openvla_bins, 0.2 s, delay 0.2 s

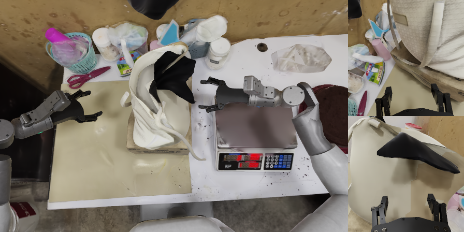R 92 -69 697, -98 -7 20, 9 -99 9, 72. L -265 -41 719, 68 -35 65, 52 85 -9, 72. Camera 975, 0 -31 -95

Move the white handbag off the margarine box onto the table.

128 128 128 128 128 128 255 138 118 129 135 130 141 255
